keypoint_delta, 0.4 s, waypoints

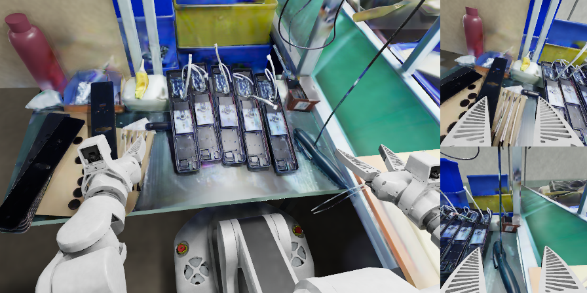R 417 561 387, -14 41 90, 99 2 15, 119. L -210 571 380, -17 51 84, 95 -16 29, 95. Camera 706, 6 82 56, 100 -7 0

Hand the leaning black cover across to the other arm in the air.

L413519586506539481491508489
